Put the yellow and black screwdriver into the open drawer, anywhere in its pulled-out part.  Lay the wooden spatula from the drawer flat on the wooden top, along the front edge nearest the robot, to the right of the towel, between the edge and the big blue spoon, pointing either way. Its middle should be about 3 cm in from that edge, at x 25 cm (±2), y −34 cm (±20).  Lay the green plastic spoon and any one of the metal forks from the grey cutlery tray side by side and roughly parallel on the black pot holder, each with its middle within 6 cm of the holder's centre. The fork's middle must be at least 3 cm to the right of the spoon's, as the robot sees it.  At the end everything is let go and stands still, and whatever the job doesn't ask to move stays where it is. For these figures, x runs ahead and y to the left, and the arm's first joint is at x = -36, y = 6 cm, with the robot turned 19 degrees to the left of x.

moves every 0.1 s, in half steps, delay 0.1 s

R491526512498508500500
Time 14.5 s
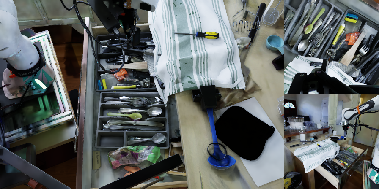C563 R488656384487599500448493585088e381558377

R481552523498514498500
R479562527498516498500
R476574535496520496500
R474576537496522494500
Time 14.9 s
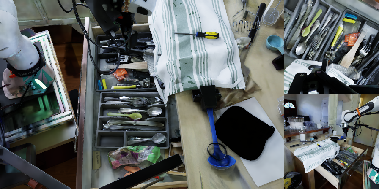C563 R486663386486599499452494588088e381558377

R472582541496526494500
R477560531498520496500
R477562531498520496460
R478564533498522494460
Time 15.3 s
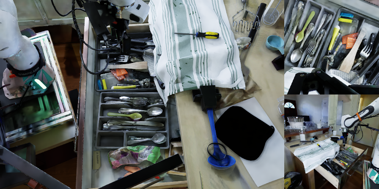C563 R482674391487599498461497592087e381558378

R474576539498524494461
R479558531498520496472
R478562533498520496483
R480566535498522496493
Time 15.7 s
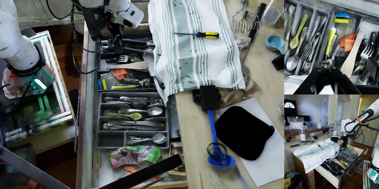C563 R478683395489599497469499595049e383558380

R476578541498526496500
R480560533500520496500
R478564533498520498500
R478568533498520496500
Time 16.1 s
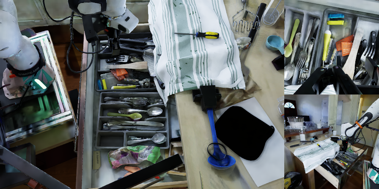C563 R475693399490599497478501598046e387557382

R474580539498524496500
R470590539498524496500
R468594540498522498500
R472590535498520498500
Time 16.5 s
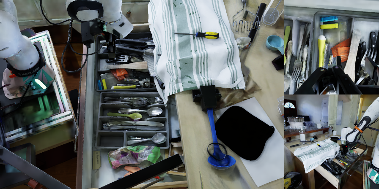C563 R471704403492600496487503599046e393557385

R479570527500516498500
R483560523500514498500
R487550519500512498500
R487546517500512498500
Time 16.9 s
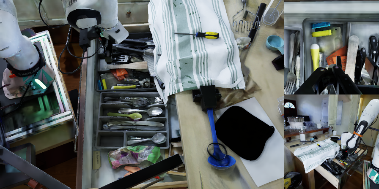C563 R467714406492600496494504600046e403558389

R487540517500510500500
R489536515500508500500
R491528512500508500500
R493524512500506498500
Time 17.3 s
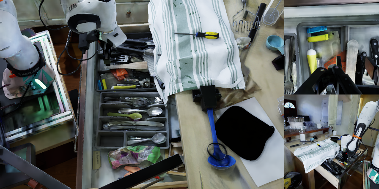C563 R466720407492600495497504600046e409560391

R495522512500506498500
R493522512500506498500
R493520512
R494516510
